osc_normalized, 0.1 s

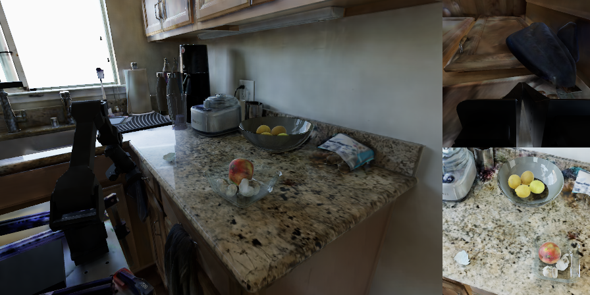R 228 483 -124, 44 15 -89, 2 98 18, 0. Camera 17 -476 360, 53 77 -36, 82 -58 -3

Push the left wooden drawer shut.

[-0.055, 0.008, 0.035, 0.009, 0.003, -0.006, 1.00]
